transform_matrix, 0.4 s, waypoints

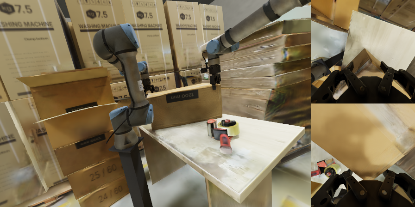R 434 -86 222, -1 0 -100, 93 -37 0, 88. L 452 483 227, 0 0 -100, 93 -37 0, 88. Camera -558 -22 370, 90 40 -19, 37 -91 -19
right matrix: 0.372 0.928 -0.005 0.434 0.928 -0.372 -0.001 -0.086 -0.003 -0.005 -1.000 0.222; gripper: 0.088
left matrix: 0.373 0.928 0.002 0.452 0.928 -0.373 0.002 0.483 0.003 0.001 -1.000 0.227; gripper: 0.088

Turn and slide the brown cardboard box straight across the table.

right matrix: 0.315 0.949 -0.005 0.458 0.949 -0.315 -0.001 -0.073 -0.003 -0.005 -1.000 0.222
left matrix: 0.311 0.950 0.002 0.439 0.950 -0.311 0.000 0.496 0.001 0.002 -1.000 0.228
